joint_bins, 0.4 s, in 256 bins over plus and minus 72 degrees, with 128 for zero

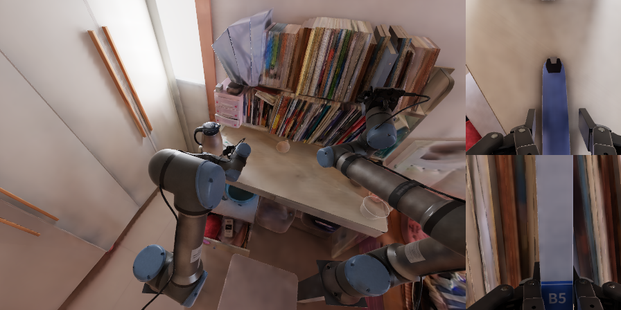R joints -72 -88 -113 26 52 -11, 615 -494 563, 94 -34 7, -34 -93 11, 26. L joints -110 -119 -108 -32 109 -57, 569 123 25, 29 23 -93, 62 -79 0, 45. Camera -122 73 941, 67 4 -75, 5 -100 0

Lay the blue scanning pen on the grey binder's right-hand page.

138 129 110 166 122 113 1 128 128 128 129 128 128 15
